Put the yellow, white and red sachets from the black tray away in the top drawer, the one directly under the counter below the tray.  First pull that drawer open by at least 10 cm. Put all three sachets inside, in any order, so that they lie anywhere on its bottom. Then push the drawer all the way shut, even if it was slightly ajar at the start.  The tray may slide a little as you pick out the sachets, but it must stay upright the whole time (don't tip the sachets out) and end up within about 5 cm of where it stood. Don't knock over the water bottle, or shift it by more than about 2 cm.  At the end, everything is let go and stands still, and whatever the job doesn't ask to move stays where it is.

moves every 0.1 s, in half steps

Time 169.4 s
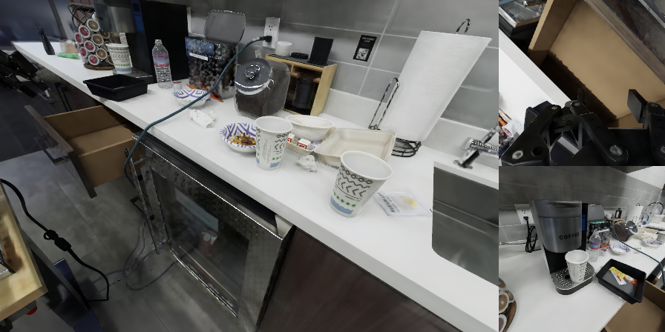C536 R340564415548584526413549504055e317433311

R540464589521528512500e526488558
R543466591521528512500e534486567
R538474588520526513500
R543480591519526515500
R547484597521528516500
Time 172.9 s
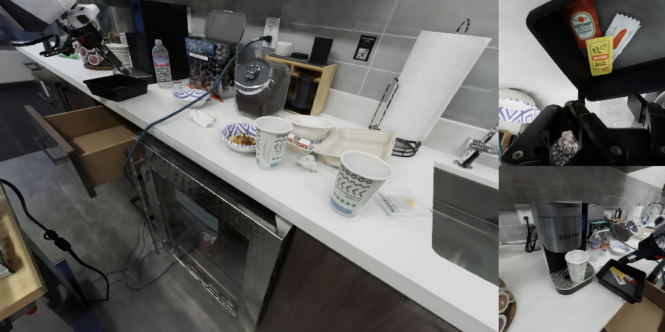C536 R383557468544582536433503574055e357437351

R496502505
R496500499
R497496498
R501496496
R502496494
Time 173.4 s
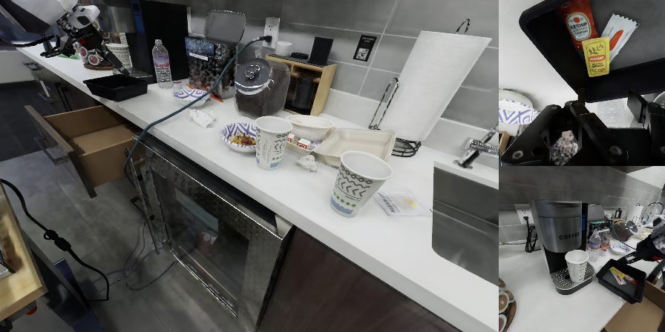C536 R382557469544582536433503574055e358437352

R504496495
R501496496
R501496496
R501494496
R501494496
R501496496
R499498494
R499500494
R498502493
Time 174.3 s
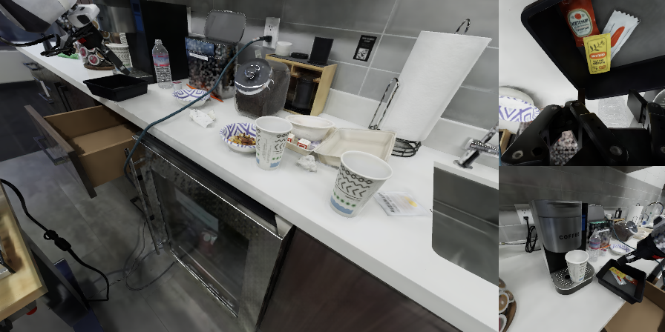C536 R382556469545582536433504574055e357437351

R496502495
R498502496
hold
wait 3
R505528506503506502500
R509552512506510505500
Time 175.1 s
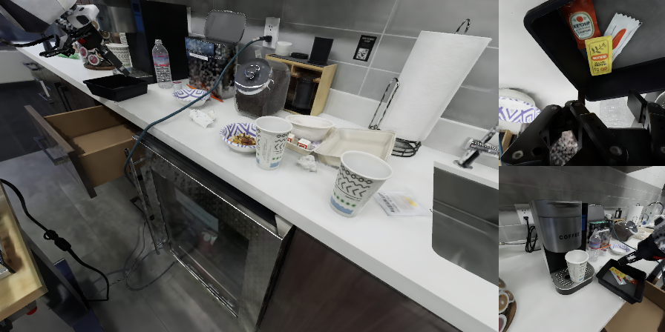C536 R383557468545582536434503575055e357437352

R507552513506508505500
R503568515504506505500
R501568518
R501562521
R502556524
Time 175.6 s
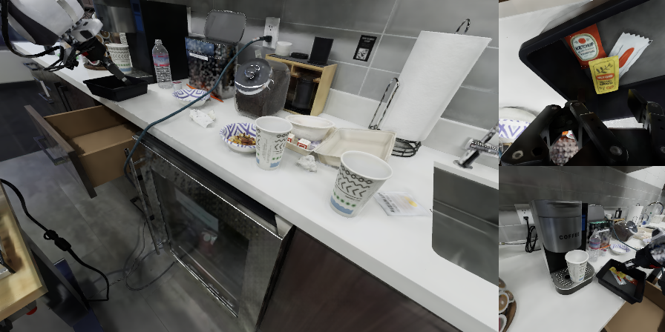C536 R383566466544582536437501577055e362440355

R502550527
R504542528
R502538527
R502534527
R503532525
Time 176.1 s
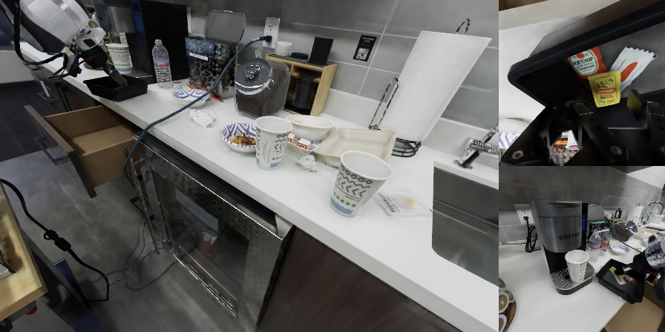C536 R383571467544582536437500577055e365442358

R503530520
R501530516
R500526513
R501520516
R501516516
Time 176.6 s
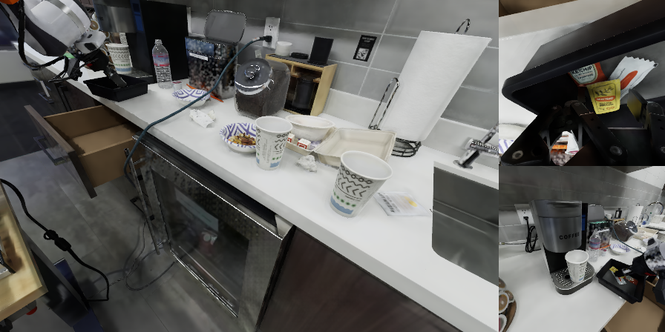C536 R383574467544582536437500577055e366444359

R502514517
R502514517
R502514517
R502514517
R502512514
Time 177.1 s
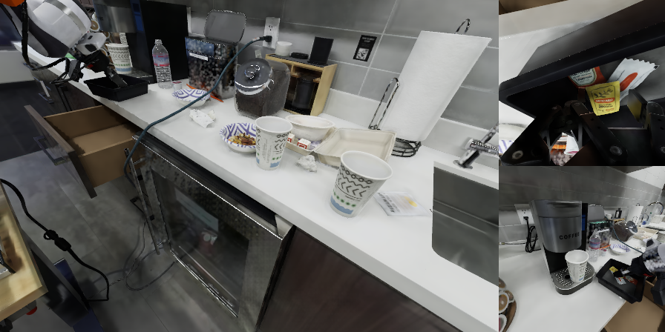C536 R383575467545582536437501577055e366444360

R500508510
R499508504
R498508499
R496508495
R496508495
R495508494499500502491
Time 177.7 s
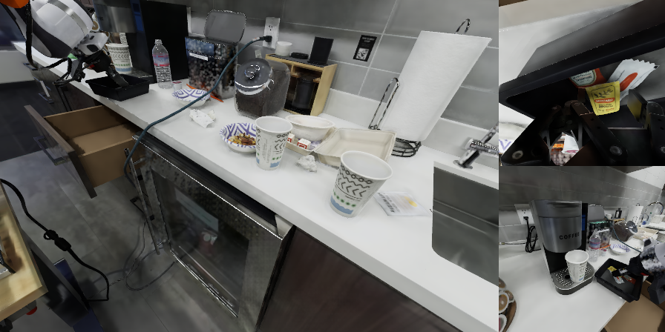C536 R384575469545581537437500577054e367445361

R495506494499498502491
R495506491499498502475
R497508488499500502483
R495508486498500503460
R495510484496500502465
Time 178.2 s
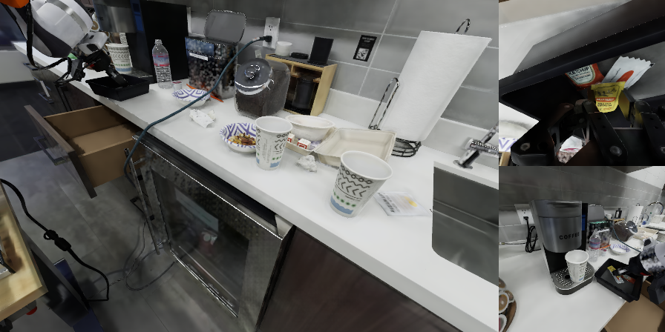C536 R383574470545581538436500577034e367445361

R495510484496500502465
R495510484496500502465
R495510484
R495510484
R495510484
R495510484
R495510484
R495510484
R495480484
R495452484
R493408477
R491364473
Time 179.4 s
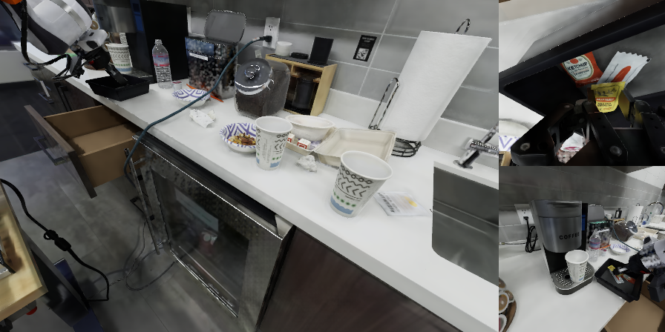C536 R383571471544582536437500578034e365443359

R482360448494500501490
R475378418490504500490
R469408393486506499490
R466440377481508498490
R466462370481508498490
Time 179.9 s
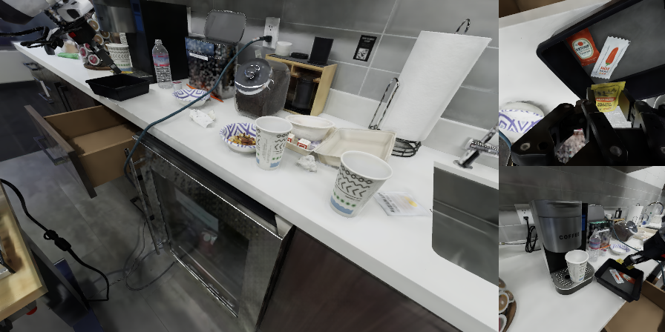C536 R376554462541586529440502580034e350434347

R469476367481510498490
R484482394485508496490
R482484395486508495490
R478484394484508495490
R473484385481510498490
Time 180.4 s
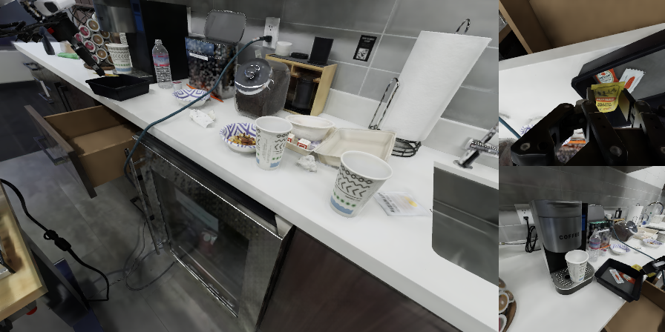C536 R370554447540590518444508583034e337431338

R481482407485508496490
R482480405486508495490
R483482398485508496490
R477486386483510499490
R485486408488508499490
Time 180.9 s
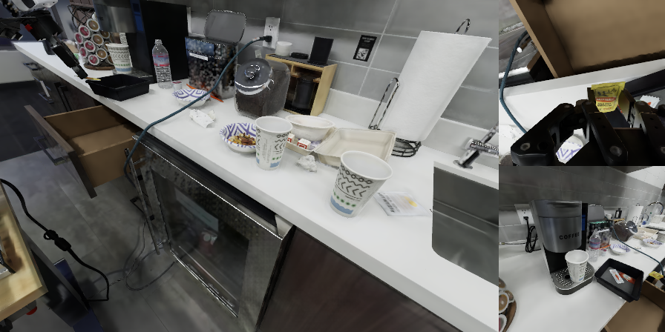C536 R364554433540591507449516585034e328430330

R500508419491506498490
R512532423491506498490
R519550423489506501490
R530566442492506501490
R540576465497506500490
